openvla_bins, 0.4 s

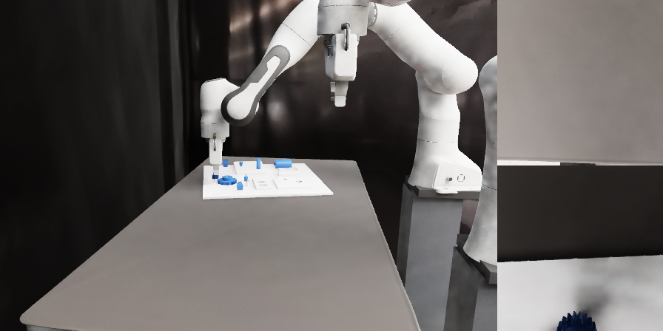R -104 15 1334, 1 97 24, -6 -23 97, 14. L 166 -127 773, -1 97 25, 12 -25 96, 78. Camera 374, 0 -97 -23

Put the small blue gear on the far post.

128 133 129 128 128 128 33 128 128 128 128 128 128 255
